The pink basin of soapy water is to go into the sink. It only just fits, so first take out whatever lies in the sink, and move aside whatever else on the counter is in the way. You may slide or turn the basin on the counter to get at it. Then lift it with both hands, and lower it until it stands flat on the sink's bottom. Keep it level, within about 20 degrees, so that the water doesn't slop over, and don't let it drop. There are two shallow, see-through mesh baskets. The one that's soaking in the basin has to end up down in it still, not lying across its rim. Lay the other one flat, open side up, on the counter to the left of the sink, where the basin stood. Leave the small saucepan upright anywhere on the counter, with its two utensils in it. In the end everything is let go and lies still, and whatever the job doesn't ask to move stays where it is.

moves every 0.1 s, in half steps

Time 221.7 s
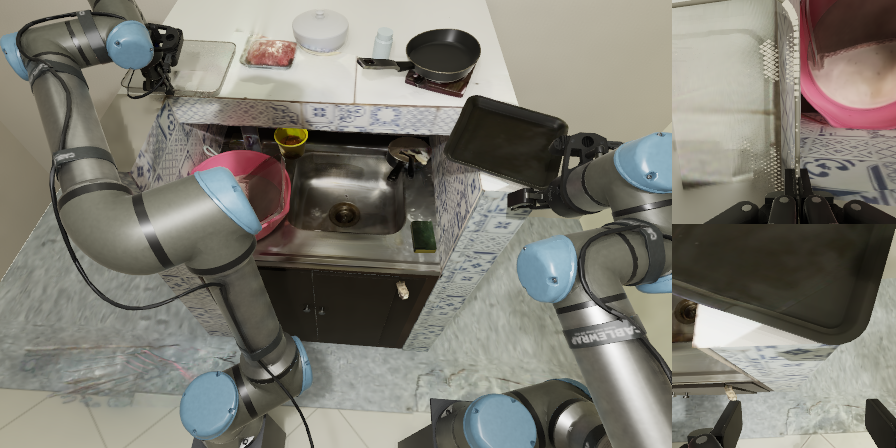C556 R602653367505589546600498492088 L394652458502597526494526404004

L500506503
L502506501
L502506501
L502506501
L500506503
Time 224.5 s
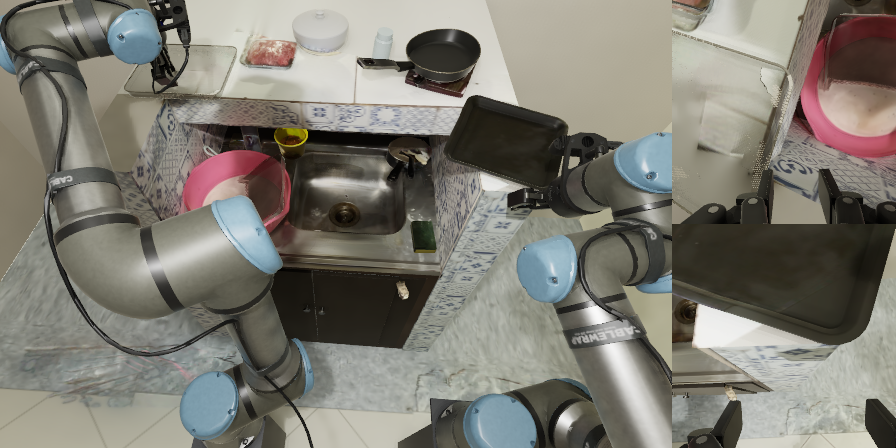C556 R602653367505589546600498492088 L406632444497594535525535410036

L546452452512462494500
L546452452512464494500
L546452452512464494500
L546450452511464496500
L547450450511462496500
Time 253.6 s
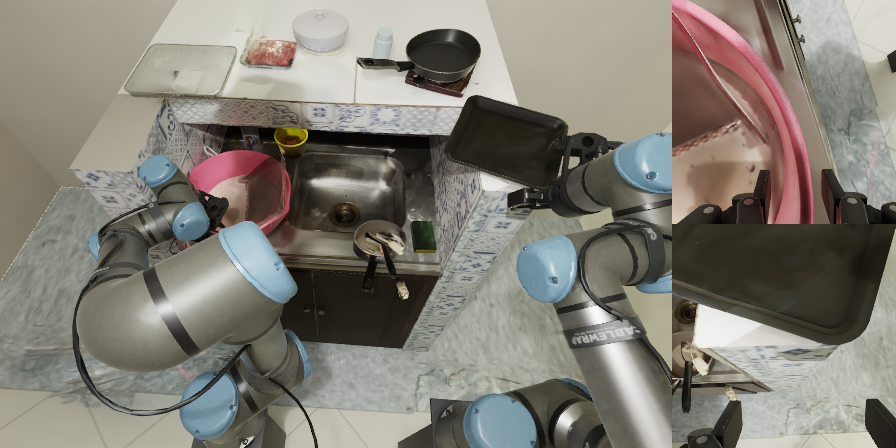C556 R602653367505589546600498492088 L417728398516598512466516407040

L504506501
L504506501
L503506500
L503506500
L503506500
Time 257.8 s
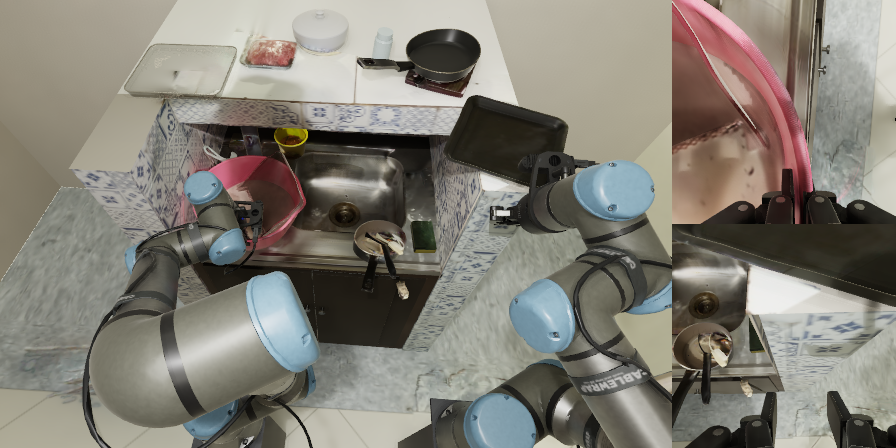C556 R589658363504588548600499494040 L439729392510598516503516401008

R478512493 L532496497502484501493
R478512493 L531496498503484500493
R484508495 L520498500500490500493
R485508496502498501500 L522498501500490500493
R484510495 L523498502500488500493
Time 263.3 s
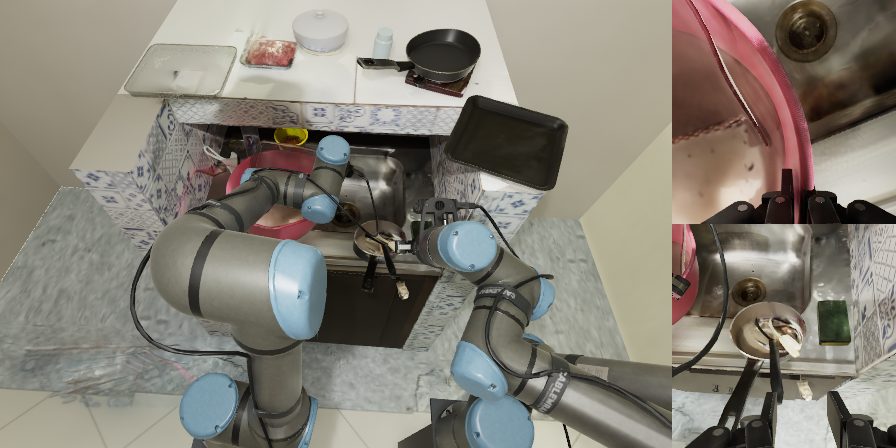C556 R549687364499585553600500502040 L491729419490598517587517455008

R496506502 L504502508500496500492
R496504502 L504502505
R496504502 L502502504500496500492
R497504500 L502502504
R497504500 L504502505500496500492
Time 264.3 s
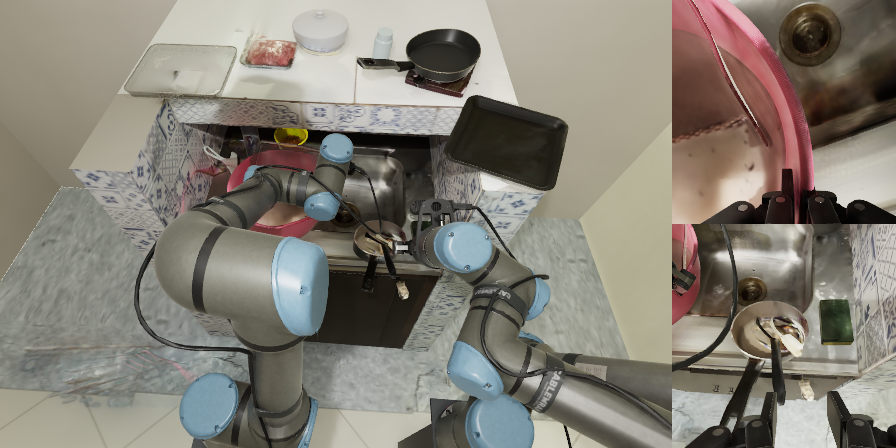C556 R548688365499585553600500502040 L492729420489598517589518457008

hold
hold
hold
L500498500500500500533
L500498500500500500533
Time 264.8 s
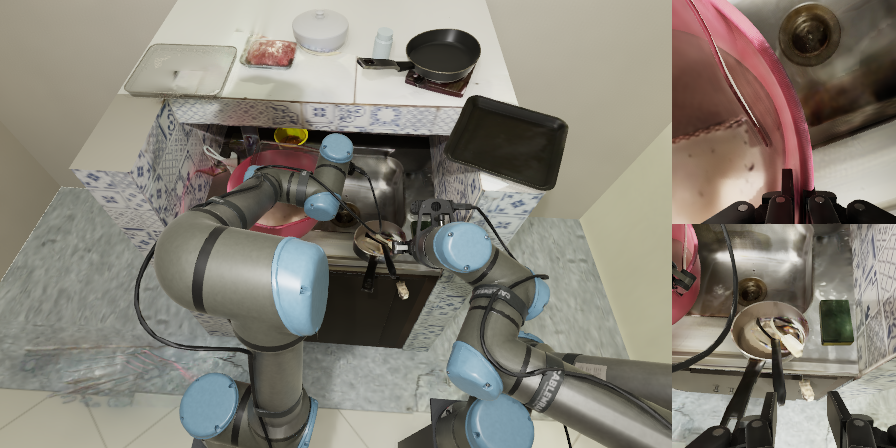C556 R548688365499585553600500502040 L492729420489598517589517457012

L500498500500500500533
L500498500500500500523
L502470494500500500511
L506442489
L491416486504494488500
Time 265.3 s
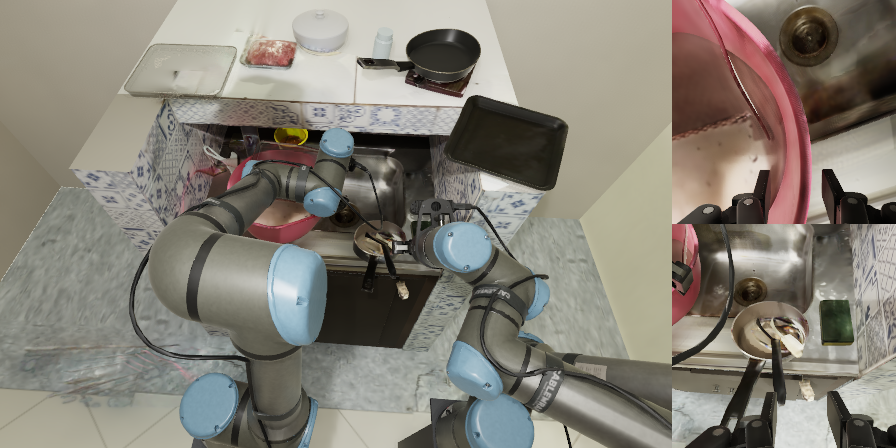C556 R548688365499585553600500502040 L492722419490598517589517458040

L475412484507488478500
L456416482510480467500
L453422482511480466500
L468454489507486478500
L485480496503494490500
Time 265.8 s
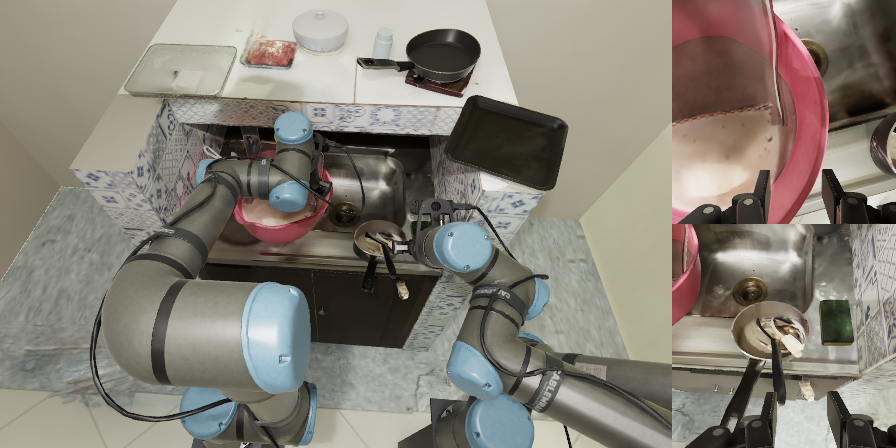C556 R548688365499585553600500502040 L484706416508597523595500469040

hold
hold
hold
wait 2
L487506510501498498500
L447514538508494493500
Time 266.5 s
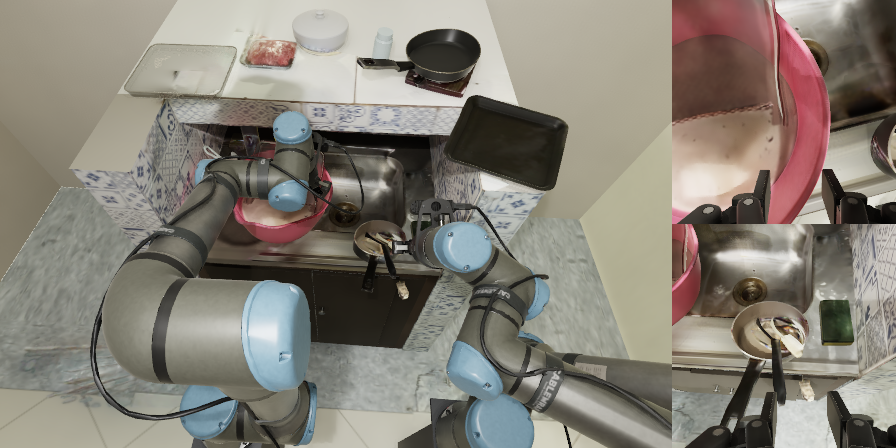C556 R548688365499585553600500502040 L483706417509597524595499470040

L389522572518488486500
L332526591529484482500
L294524591535480484500
L275518574540480487500
L283512550538482493500
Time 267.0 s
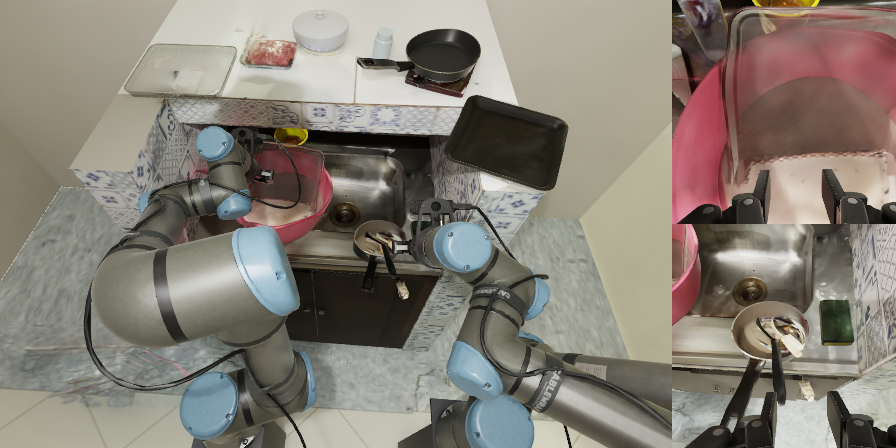C556 R548688365499585553600500502040 L447711434515588545598493481040

L316506525532486497500
L380502510520490500500
L446500502510496500500
L487498500
hold
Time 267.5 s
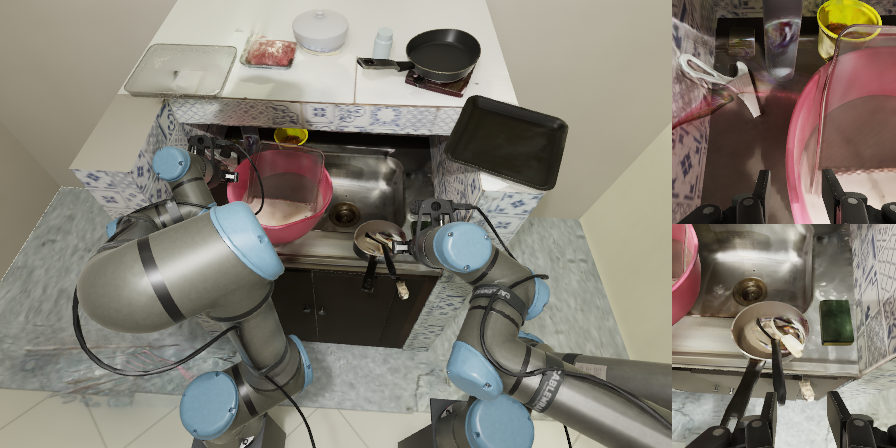C556 R548688365499585553600500502040 L421712437512580559599495487040

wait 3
R495498504
R481494516499502502500
R459488534499504502500
R438486553498508503500
R419488572498508503500
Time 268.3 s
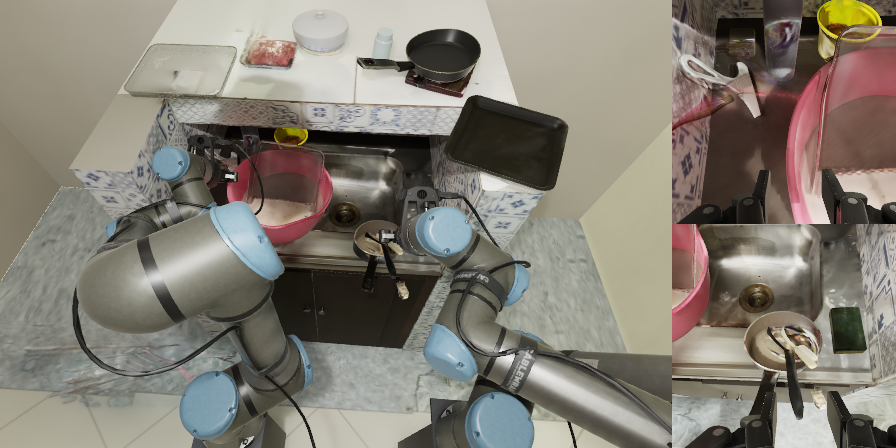C556 R539686372499585552600502499040 L421712437512580559599495487040

R404496591498510506500
R394510608498510506500
R388528619498512506500
R388546629496514505500
R395564634498514506500
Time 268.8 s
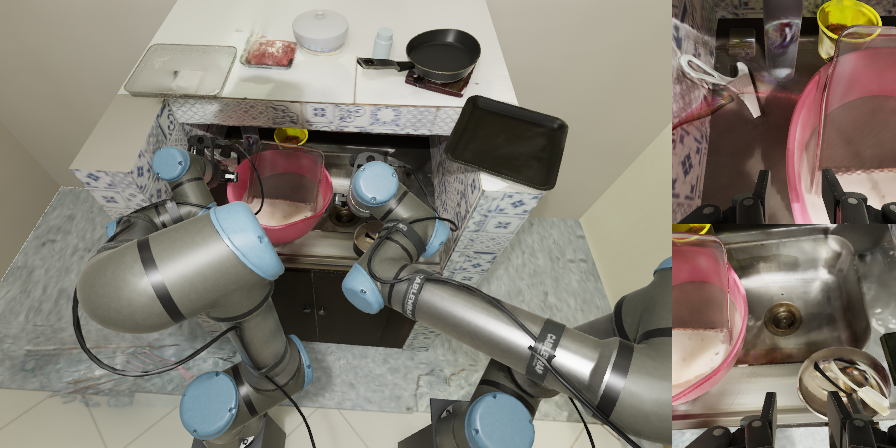C556 R514691398500586551599506489040 L421712437512580559599495487040

R405580634498512506500
R419592624498510506500
R434592611496510505500
R450586593498508503500
R466570569499506502500
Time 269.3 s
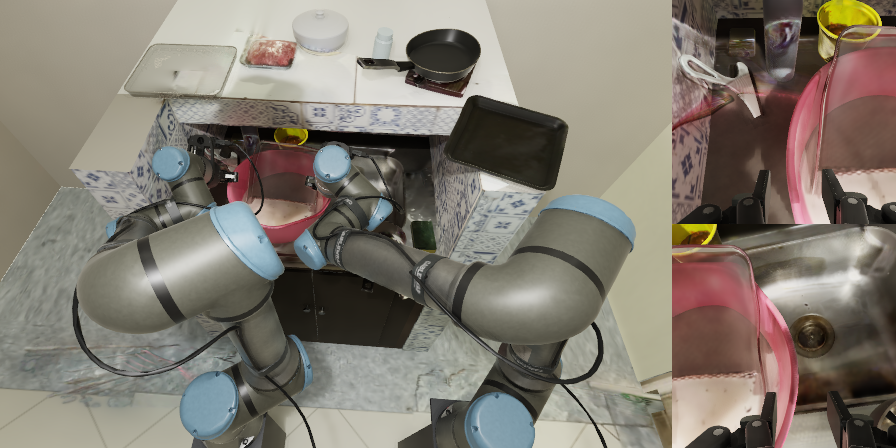C556 R498710424500587549598510482040 L421712437512580559599495487040

R480546543
R493520520
R501506506
hold
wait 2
R501512506 L502510507
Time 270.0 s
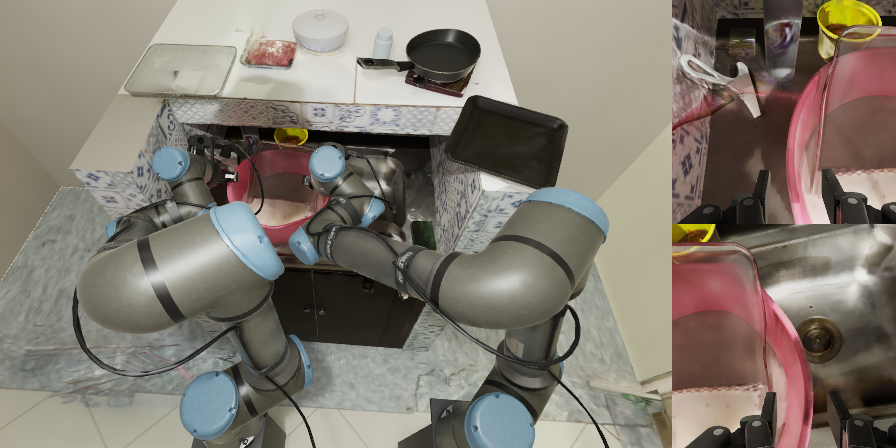C556 R496714427501587549598510481040 L421712437512580559599495487040

R500522510 L503520512
R500528513 L502528517
R500524513 L501524516
R502520511 L502522514
R500518510 L503520512
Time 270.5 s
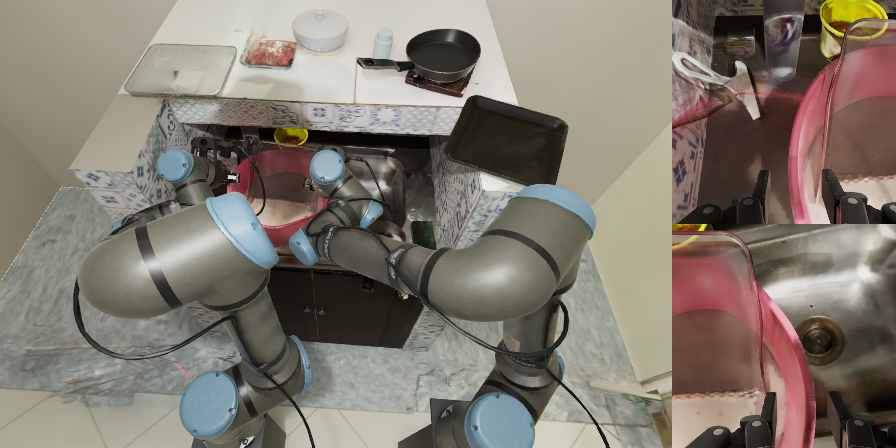C556 R496720430501587549598510481040 L421716440512580559599495487040

R500516510 L503520512
R500514507 L503516510
R501514508 L503514510
R500512507 L504512508
R501512508 L503512510
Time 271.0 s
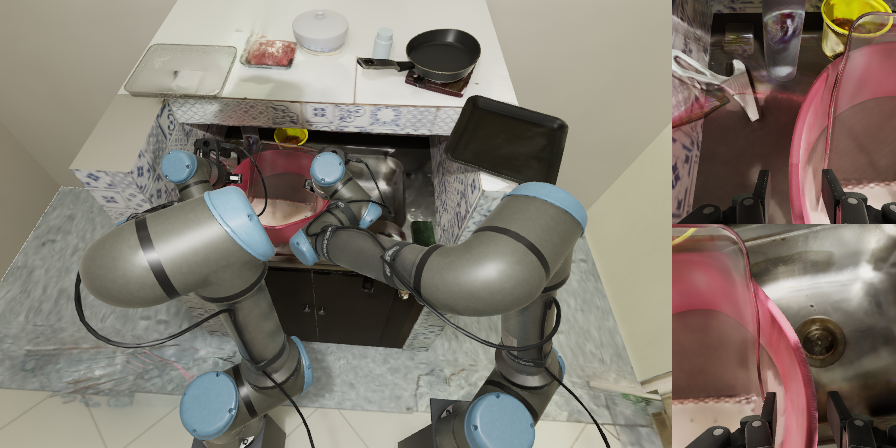C556 R496723432501587549598510481040 L422719442512580559599495487040

R500508507 L502512507
R501508506 L502512507
R499508504 L502512507
R499508504 L502510507
R501508506 L501508506
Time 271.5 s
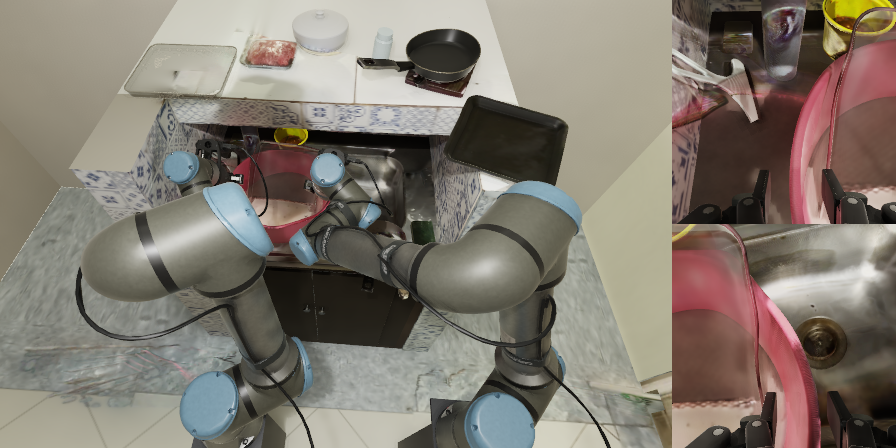C556 R496725433501587549598510481040 L422721444512580559599495487040

R501506506 L502508504
R499504504 L502508504
R500504503 L504508505
R500504503 L502506504
R500506503 L502506504
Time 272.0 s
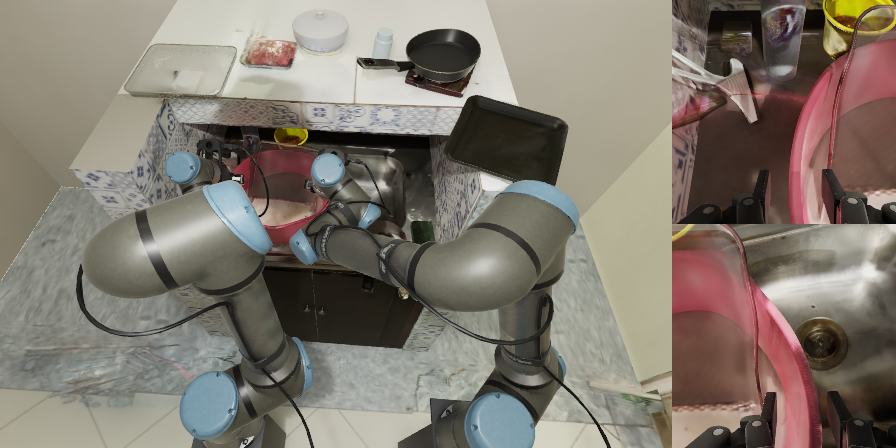C556 R496726434501587549598510481040 L422722445512580559599495487040

R500506503 L502506504
R500506503 L502508504
R500504503 L502508504
R499504504 L502508504
R499504504 L502508504
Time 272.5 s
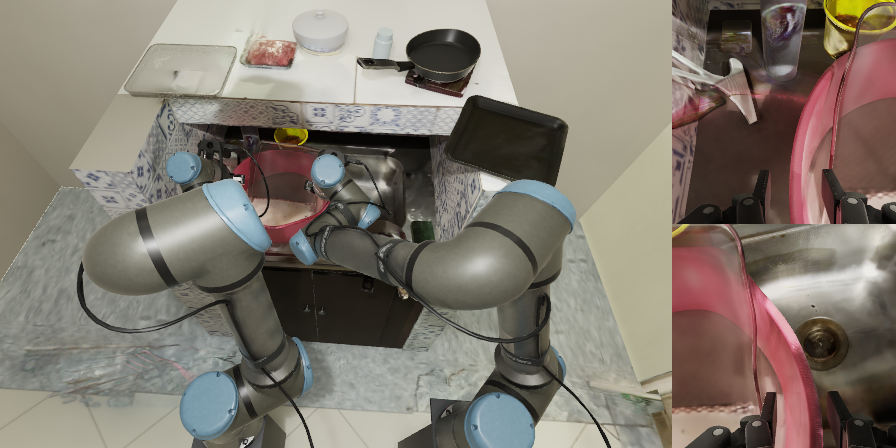C556 R496727434501587549598510481040 L423723445512580559599495487040

R499506504 L502506504
R500504503 L502506504
L500504503
L502504501
hold
hold
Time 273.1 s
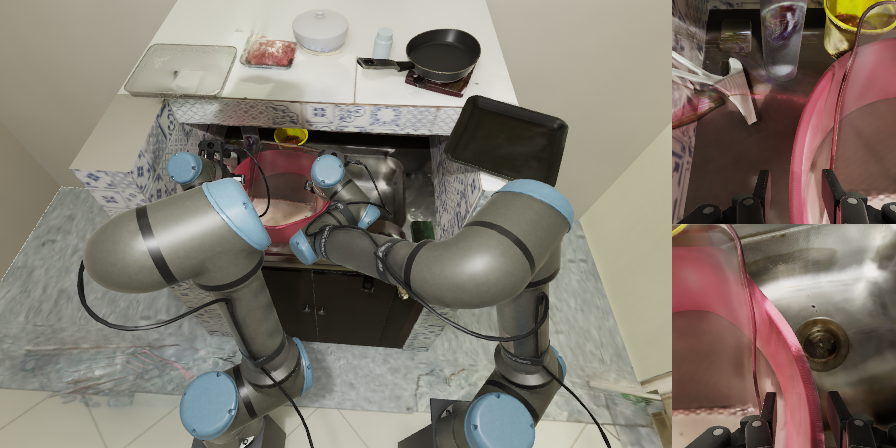C556 R496728435501587549598510481040 L423724446512580559599495487040

R500500500502500501460 L500502500500500500460
R500500500502500501460 L500502500500500500460
R501502498500500500460 L500500500500500500460
R500500500500500500475 L500502500500500500475
R500498500500500500490 L500500500500500500489
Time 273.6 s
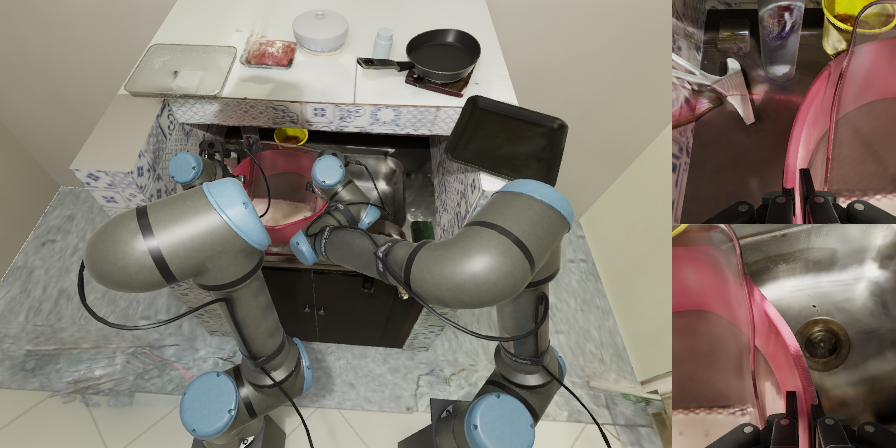C556 R496728434500587549598510481011 L423724446513579559599494487007

R502498501500502500489 L497500500500498500493
R502500501500502500489 L497500500500498500493
L497500500499500502493
hold
hold
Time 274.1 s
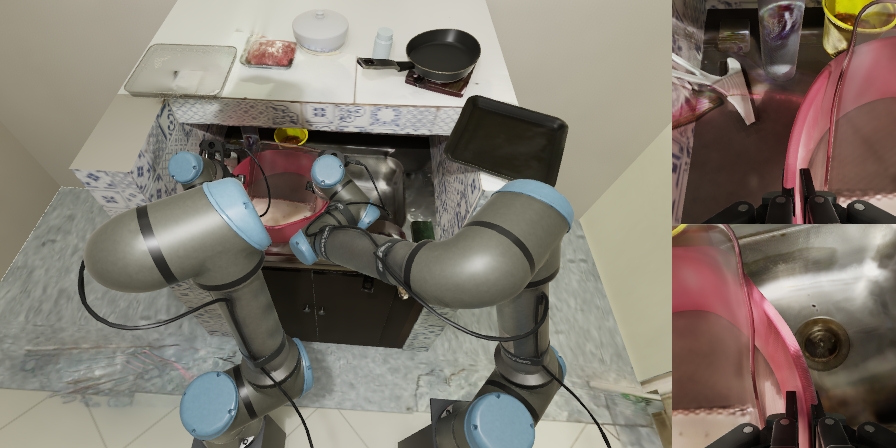C556 R496728434501587549598510480011 L423724446512580559599495487007

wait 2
R502492501 L497496498
R502486501 L497490498
R502480501 L498484499
R502474504 L499478504
R504470505 L500472507
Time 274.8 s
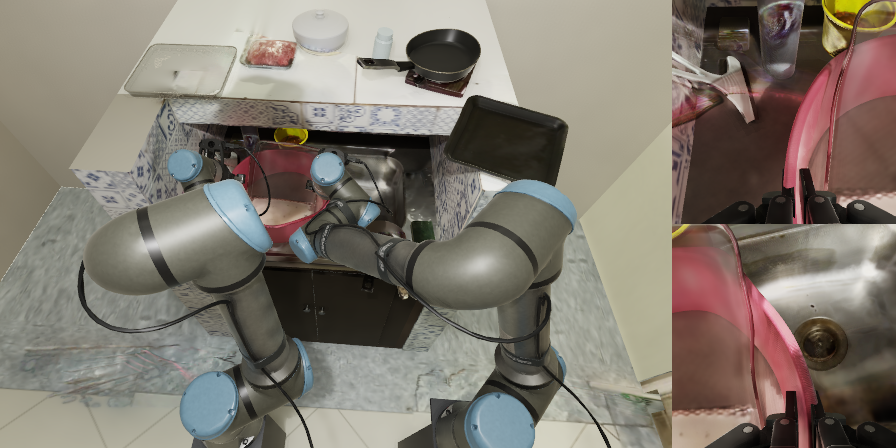C556 R496726434501587549598510480011 L423723446512580558599494487007

R505472506 L502472507
R506474505 L504472505
R508476506 L504474505
R506482505 L502480504
R502486504 L499486504
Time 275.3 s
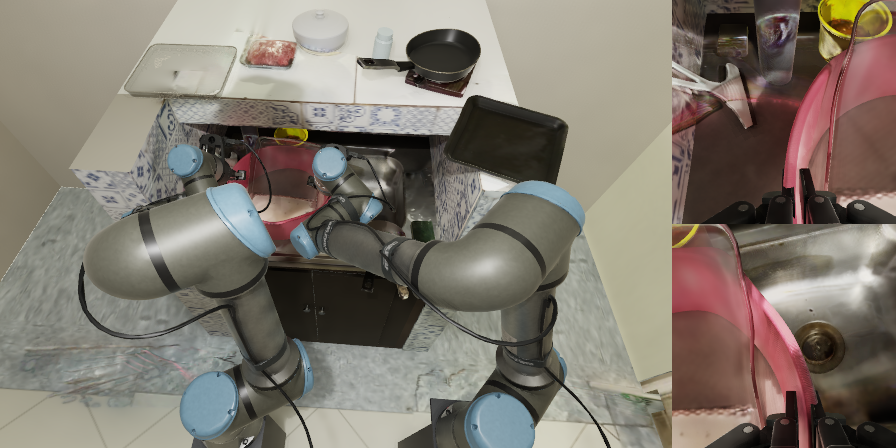C556 R497723435501587549598510480011 L424720446512580558599494487007

R500490503 L498488503
R500490503 L498488503
R500492503 L498490503
R500492503 L498490503
R500492503 L498490503
R500492503 L498490503
R512492507 L510488507
R524490508 L522488511504500501493
R534490511504500501490 L530488513
R530490510 L527490510506500499493
R530492510 L527492510
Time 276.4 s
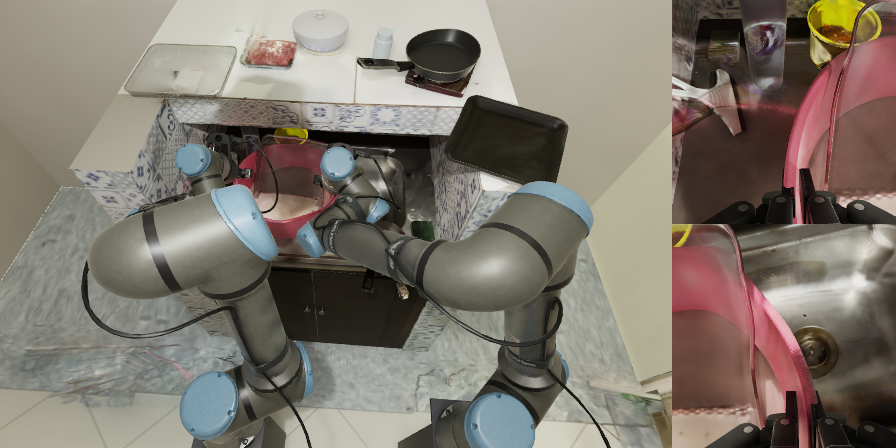C556 R502722436501587550598510481011 L429719447513580559599494487007

R532490511504500501490 L529490512506500499493
R534490511 L530490513
R529490512506500502490 L526490512506500502493
R530490513 L527492510
R530490513 L528490513504498501493
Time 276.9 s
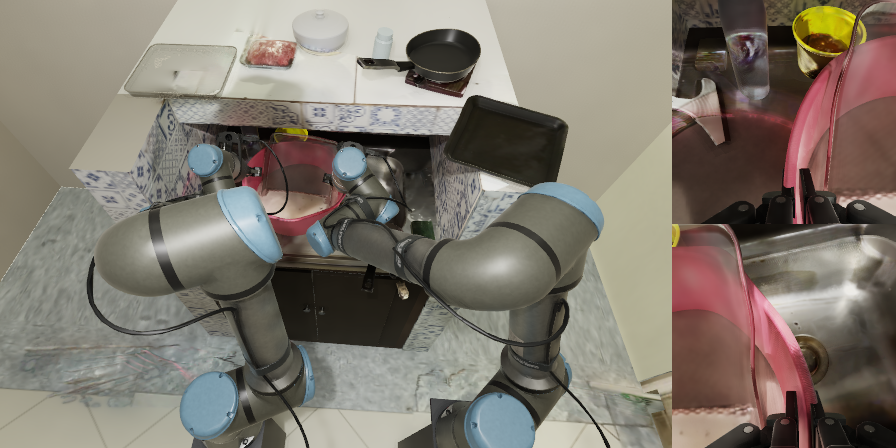C556 R509722438501586551598511481011 L436719449512578561599495487007

R533490512504502501490 L530492513506500499493
R530490513 L528490513
R530490513506500499490 L528490513
R532490514 L528490513504500501493
R532490514507500500490 L528490516
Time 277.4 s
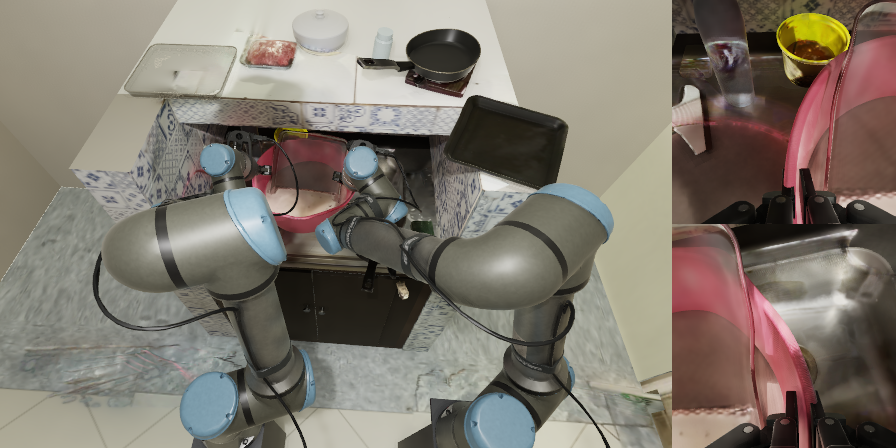C556 R516722441501585553598510481011 L443718451513577563599495487007

R529490514 L526490515507500500493
R530490513 L526490515
R529490514504500501490 L528490516506500499493
R532490514 L530490517
R529490514506500502490 L525490516504500501493
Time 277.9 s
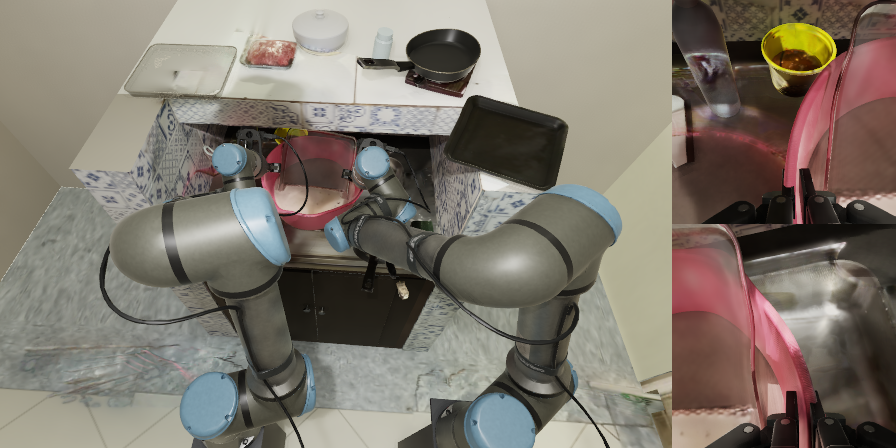C556 R523721443501583555598511482011 L450718454513575564599494486007

R529490514 L526490515506500502493
R528490516506502502490 L526490515507500500493
R532490517 L530490517507500500493
R528492516506500499490 L527488518
R531494516506500499490 L527490518504500501493
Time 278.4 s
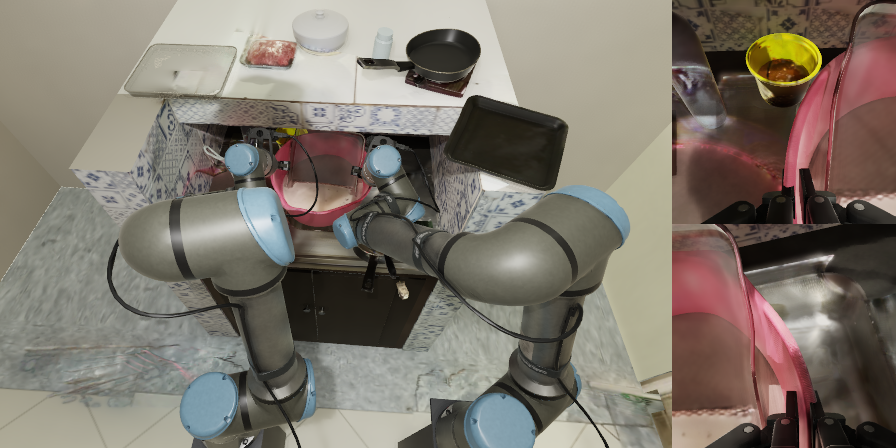C556 R529721446501582557598512482011 L456718457513574566599495486007

R528494516 L525490516506500499493
R532494517504502501490 L530490517506500499493
R529494514 L526490515
R528498516506500499490 L527492518504498501493
R528502516 L525496516506500499493
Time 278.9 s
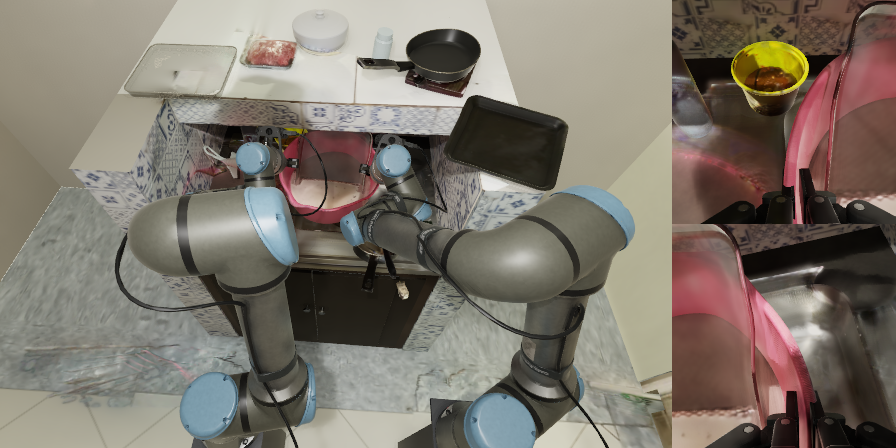C556 R535721449501580560598511482010 L462718460513572568599495487007

R530504517504500501490 L528498519507500500493
R528502513 L526496515
R522510511 L520506513
R516518509 L514514511
R514524511 L512520511
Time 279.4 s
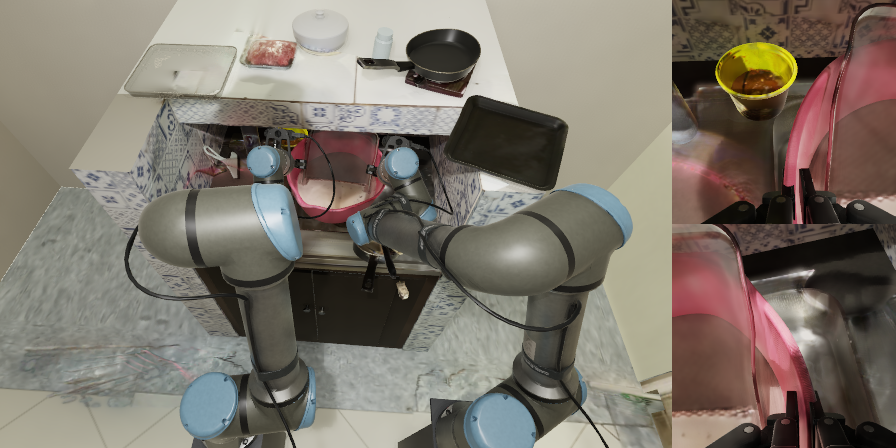C556 R540724451501580560598512482010 L467720462513571569599495486007

R513520510 L512516511
R514522508 L512518511
R514524508 L513520510
R513526510 L510522510
R511522508 L508518509
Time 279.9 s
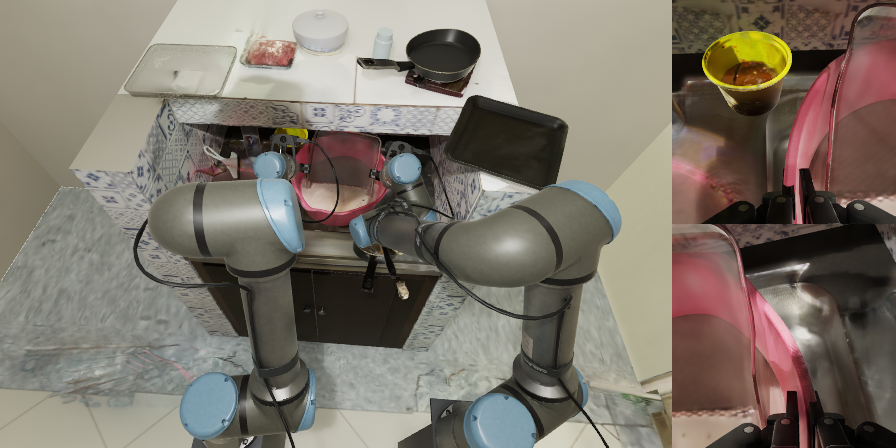C556 R543731453501580560598512482010 L470727464513571569599495486007

R511522508 L510518510
R511524508 L510518510500500500493
R511526508 L509522512
R511524508 L507520510
R511524508499500502490 L507522510500500500493
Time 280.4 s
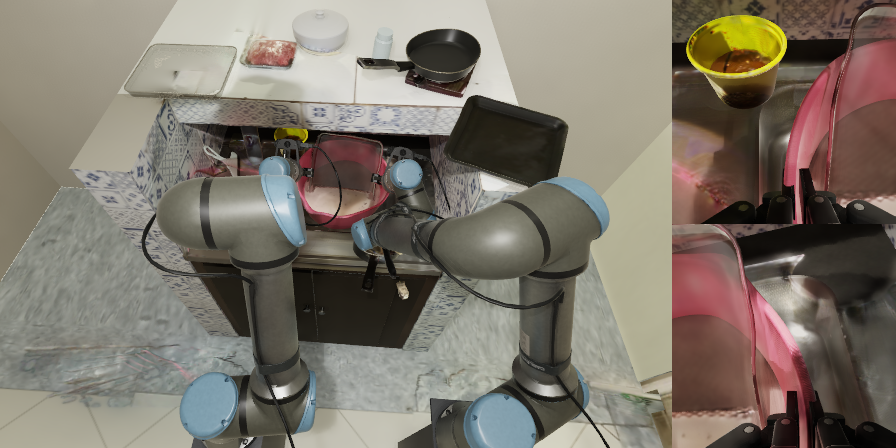C556 R545737455501580560598512482010 L472734465513572568599495486007

R508524509 L507520510
R507524510497502500490 L506522512499500502493
R507524510 L506520512
R509522512497502500490 L506520512499500502493
R508524509 L507522510498500499493
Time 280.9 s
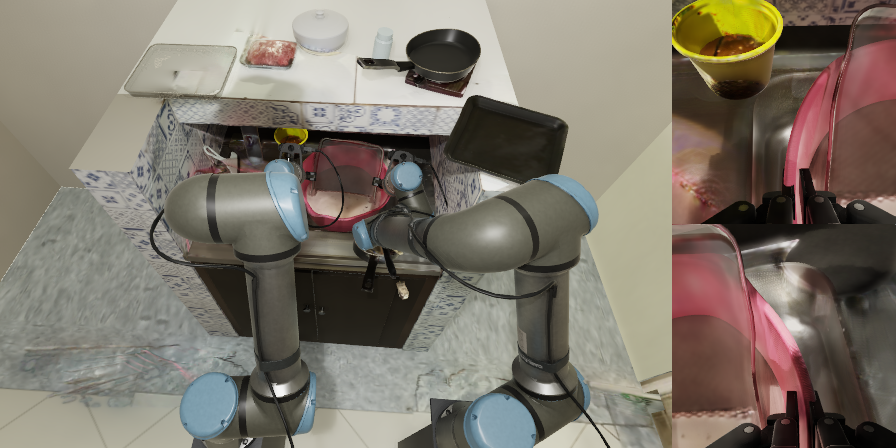C556 R547744456501582558598512482010 L474740467513573567599496486007

R507524510497500500490 L503522512498500499493
R506524509 L503522512497500500493
R506524512497500500490 L503522512
R506526512 L503522512497500500493
R506524512496500502490 L503524512
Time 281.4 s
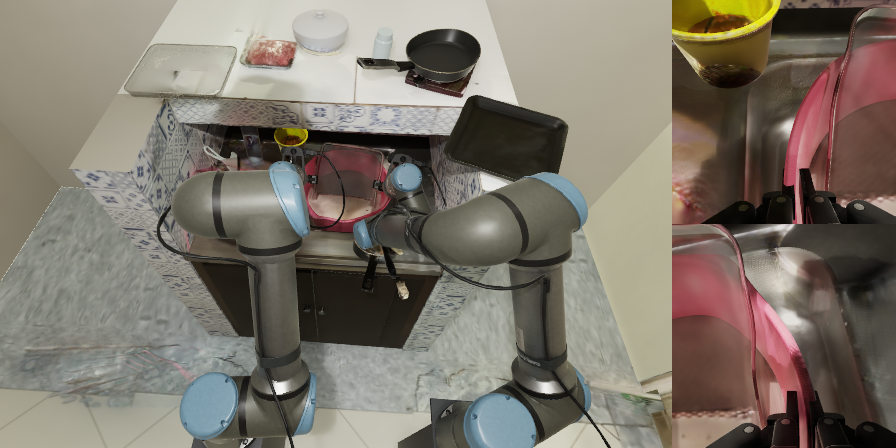C556 R548750458501583555598511482010 L475747469513576564599495486007

R506524509 L503520512497500500493
R505512506 L503510510
R502512507500500500490 L501508508
R504510508 L501510508500500500493
R504518508497502500490 L501514508
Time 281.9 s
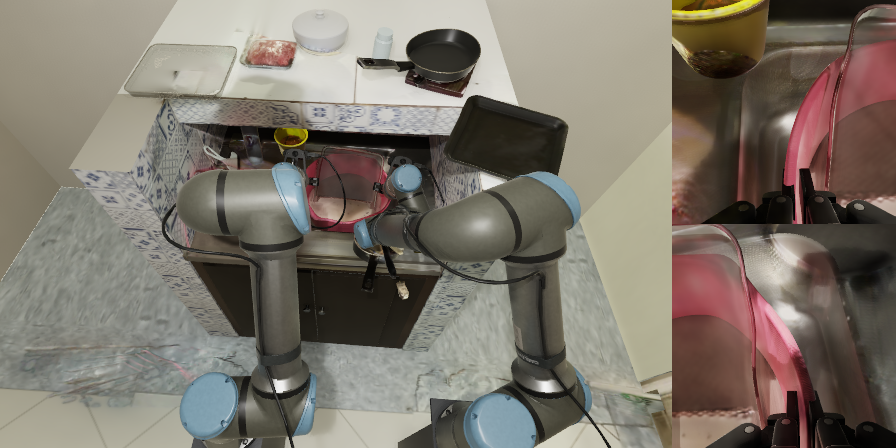C556 R548755459500585553598511482010 L475752470512577563599495487007

R504516508 L501512508497500500493
R504514508 L501510508
R504512505 L501508508
R502506507 L501504506
R502504507500500500490 L501502506
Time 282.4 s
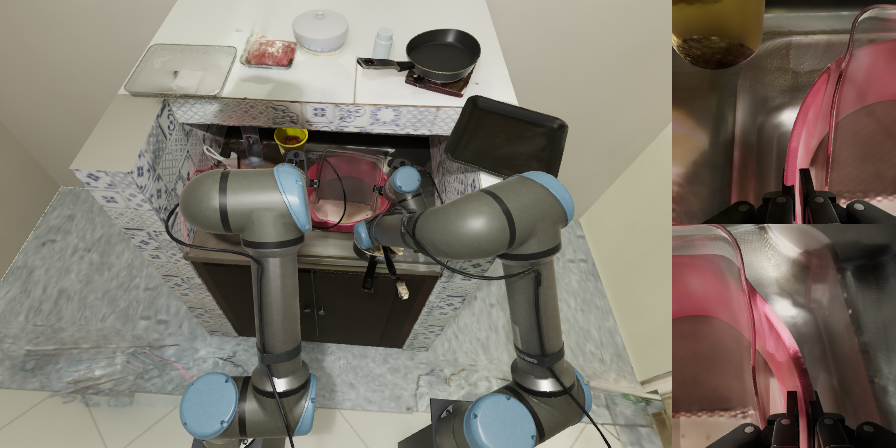C556 R549759460501585552598511481010 L476756470512578561599495487007

R502504507 L501502506
R502506504 L501504506
R500506503 L501502506
R502504504 L500498507
R502504504 L500498507
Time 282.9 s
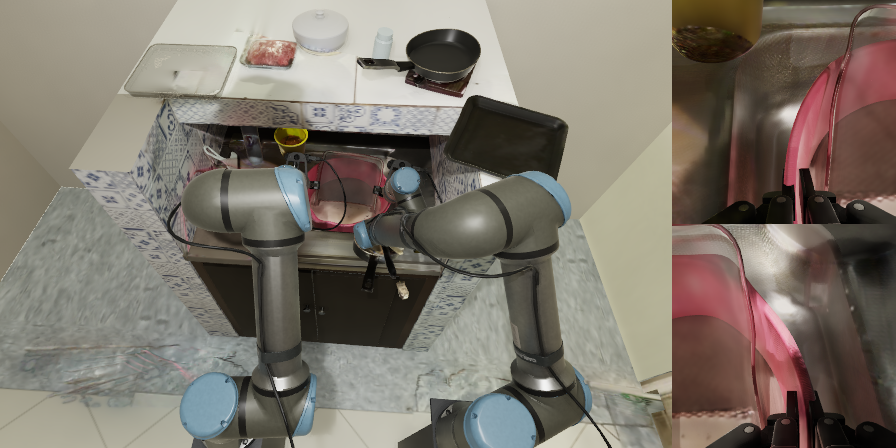C556 R549761460501586552598510481010 L476758471512578561599495487007

R502504504500500503490 L500498507
R502504504 L499498504502500501493
R502502504 L499496504
R500500503 L499496504
R502500504 L501498506
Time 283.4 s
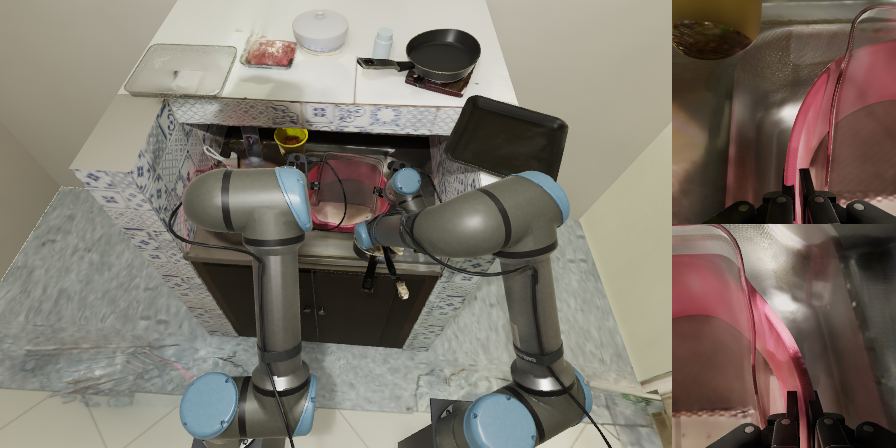C556 R549763460500586551598511481010 L476759471512578561599495487007

R502500504 L501498506
R502502504 L499498504
R502500504 L498496506
R502500504 L498496506
R502500504 L498496506
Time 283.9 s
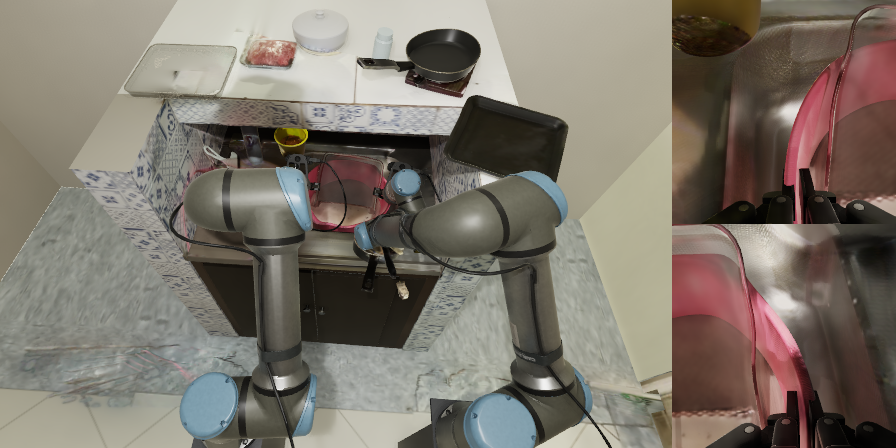C556 R549764460500586551598511481010 L476760471512578561599495487007

R502502504 L499498504
R502502504 L499498504
L499498504
hold
hold
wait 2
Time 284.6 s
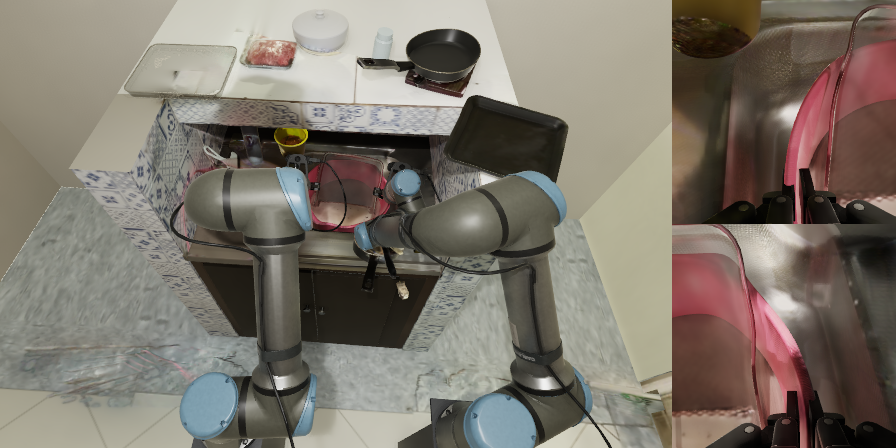C556 R549764460500586551598512481010 L476760471512578561599495487007

R502500501500500500514 L499498502500500500514
R502500501500500500509 L499498502500500500512
R502500501500500500510 L499496502500500500512
hold
R499476484 L496476482
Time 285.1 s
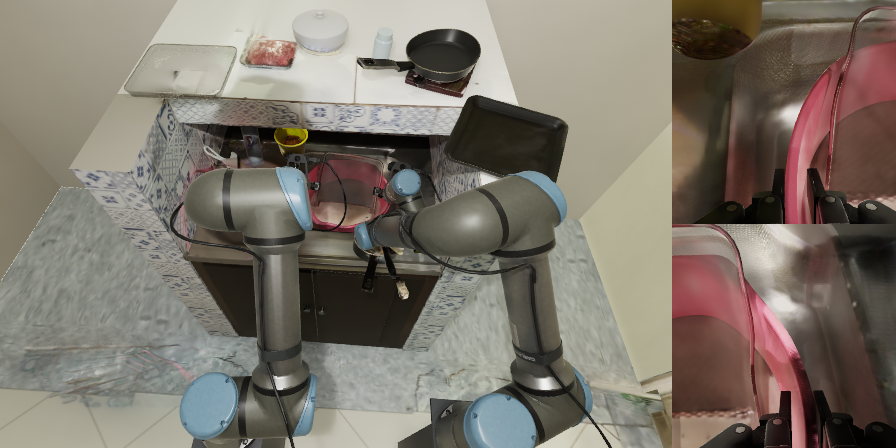C556 R549764460500586552597512481019 L476760471512578561599496487019

R500454470 L494456465
R493422450 L489426444
R487410440 L488414436
R472406427502496497500 L483400432499504502500
R462412421505494494500 L480398433496508502500
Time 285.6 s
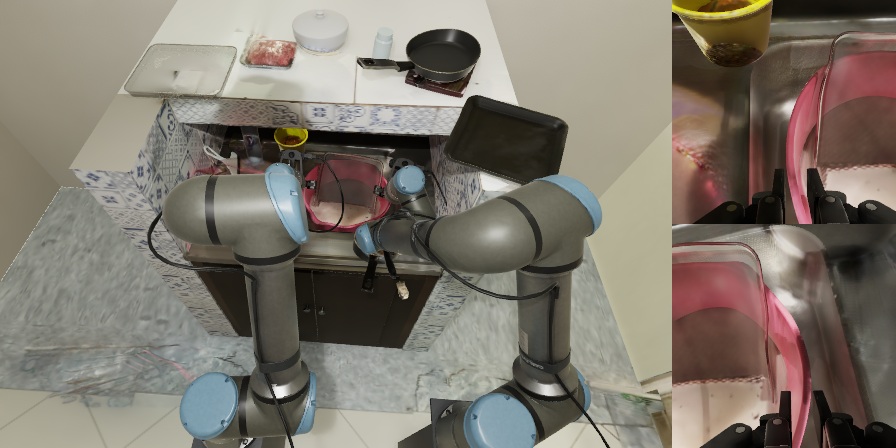C556 R547747448500585552598510482019 L473742459512579561599496486019

R448418416504490491500 L474394438495512504500
R444420415504490491500 L472392441495514504500
R444422415503490492500 L467390450494518505500
R445424414503492492500 L465388454494522505500
R452420414503492492500 L461388458491524506500
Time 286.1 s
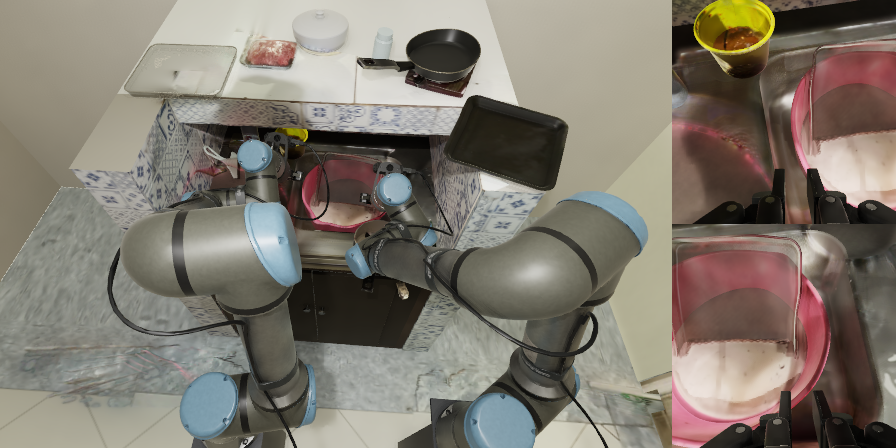C556 R536731430502584554599504489019 L466720447516582555597498474019

R456418412503492492500 L461386458491524506500
R466414412504494495500 L460386460491524506500
R472414411 L460386457492526507500
R483410412 L458388459492526507500
R490408413500498500500 L460388460492526507500
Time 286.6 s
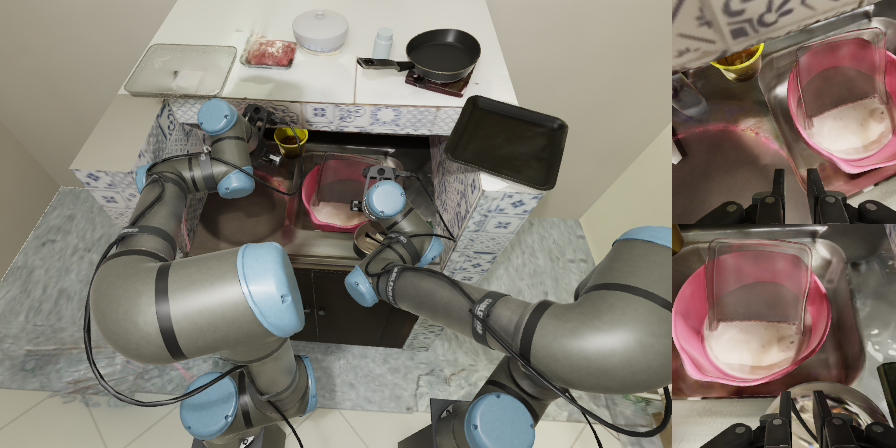C556 R528712410504583556600501493019 L457695438522586545590501455019

R496408412 L460388460491526506500
R496408412 L461388458490526507500
R498408413 L461388458490526507500
R498408413 L460388460492524507500
R498406413 L458388459492524507500
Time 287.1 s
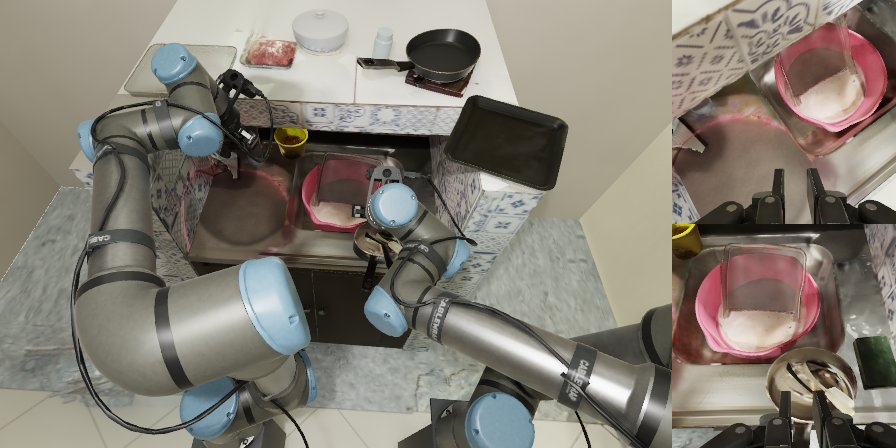C556 R528689388504583556600500493019 L446667427525591532577501437019

R498406413 L458388459491524506500
R498406413 L460388457490526507500
R498408413 L458388459491524506500
R496442445 L474432475495516504500
R500474477 L489474492497506500500
